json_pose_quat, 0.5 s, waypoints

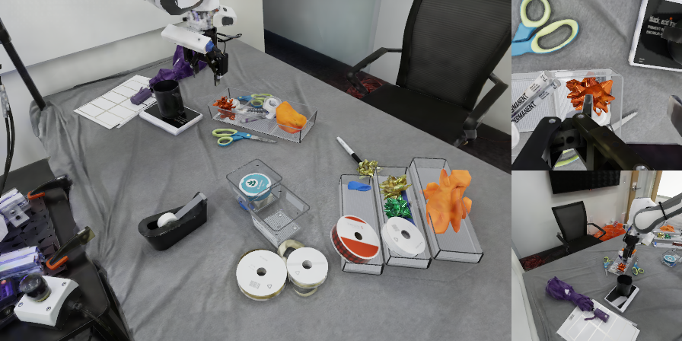R 667 139 151, -4 14 -99, -38 91 14, 74. Camera 269 -721 619, 40 62 -67, 81 -58 -6
{"arm": {"position": [0.667, 0.139, 0.151], "rotation": [0.007, 0.197, -0.978, -0.072], "gripper": 0.074}}

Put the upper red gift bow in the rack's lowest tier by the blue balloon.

{"arm": {"position": [0.711, 0.123, 0.098], "rotation": [0.016, 0.223, -0.972, -0.070]}}
